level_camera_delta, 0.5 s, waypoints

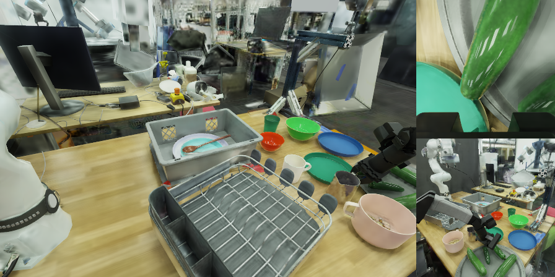R 517 519 521, -19 93 31, 45 37 -81, 17. Camera 535, 1 55 84, 100 -2 0

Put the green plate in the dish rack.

R500500501500500500483
